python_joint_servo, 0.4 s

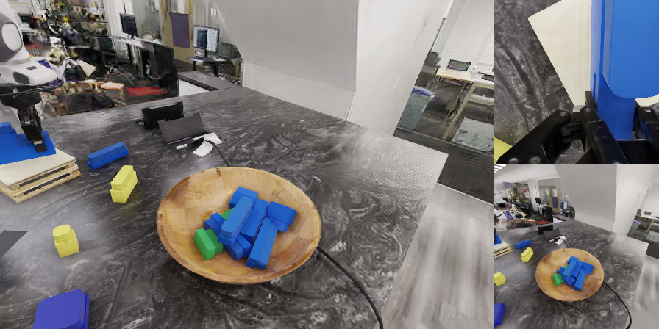R joints 18 35 32 -80 -19 110 74, 533 472 111, 1 1 -100, 40 92 1, 32. Camera 294 -272 460, 76 39 -52, 50 -86 10
arm.servo_j([0.307, 0.605, 0.564, -1.393, -0.339, 1.920, 1.297])
arm.gripper.move(0.032)

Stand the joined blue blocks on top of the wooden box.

arm.servo_j([0.316, 0.645, 0.559, -1.353, -0.349, 1.908, 1.256])
arm.gripper.move(0.000)
